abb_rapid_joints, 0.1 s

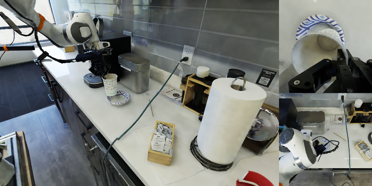R joints 12 7 7 -121 -18 131 -13, 556 153 151, 12 -18 -98, -68 71 -21, 7. Camera 260 -571 539, 52 67 -53, 80 -61 1
MoveAbsJ [12.3,6.6,7.2,-121.4,-17.6,130.8,-13.4], vmax, fine, tool0;
g_MoveTo 6.8;

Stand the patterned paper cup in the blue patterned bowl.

MoveAbsJ [10.2,6.7,6.7,-122.9,-15.4,135.7,-24.9], vmax, fine, tool0;
g_MoveTo 6.7;
